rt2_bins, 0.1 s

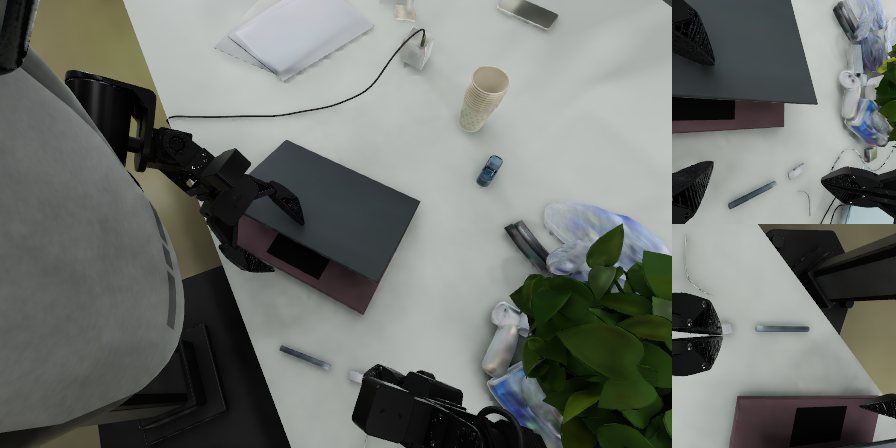R 258 -192 78, -29 43 -86, 67 73 14, 0. L 218 49 83, 47 -59 -66, -77 -64 1, 92. Camera 205 -188 706, 15 37 -92, 93 -37 0

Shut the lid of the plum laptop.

0 128 128 128 128 128 128 255 127 127 123 128 128 128 0
